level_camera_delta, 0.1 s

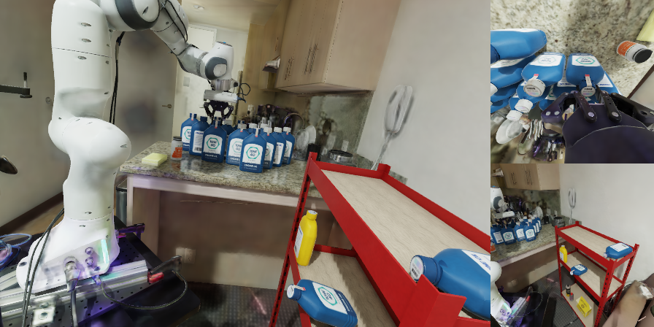R -113 149 1157, 0 94 33, -100 1 -4, 37. Camera 342, 4 27 96, 99 -15 0

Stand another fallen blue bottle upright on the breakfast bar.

R496502500500499502463
